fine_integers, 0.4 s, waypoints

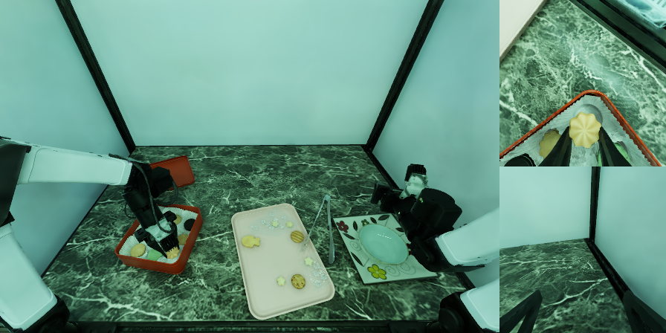R 352 -434 123, 96 -24 -15, -24 -97 -2, 94. L 193 221 45, -39 -39 -83, -70 71 -1, 32. Camera -87 1 580, 76 1 -65, 0 -100 -1
35242,-43408,12306,22559,-2948,19439,9440,19306,22115,4465,9758,-23934,3054,3232

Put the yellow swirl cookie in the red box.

35243,-43385,12307,22556,-2940,19456,9440,18998,22283,3988,9830,-23980,2838,2148
